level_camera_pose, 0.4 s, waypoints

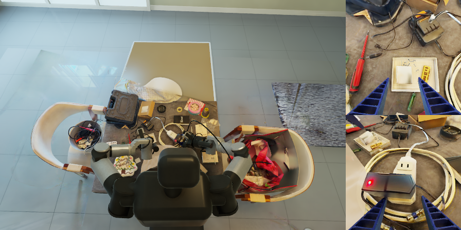R 36 1367 532, -77 51 39, 45 0 89, 63. L -226 1332 506, -21 81 55, 93 0 36, 54. Camera 1401, -1 88 47, 100 1 0
R509842383423551539545500589063 L443833377479581555593500536054

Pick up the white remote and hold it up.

R512839382423551539545500589063 L444829376478581554593500536055
